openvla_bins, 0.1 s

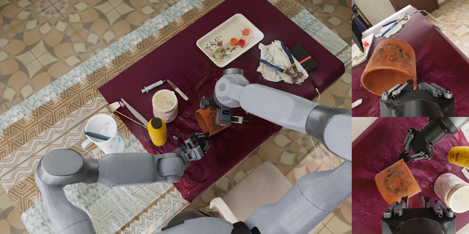R 117 -33 1096, -16 14 98, -99 -7 -16, 33. L 145 68 1188, 57 -34 75, 44 89 7, 8. Camera 1158, 0 -37 -93

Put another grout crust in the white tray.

132 135 126 128 131 121 97 128 128 128 128 128 128 0
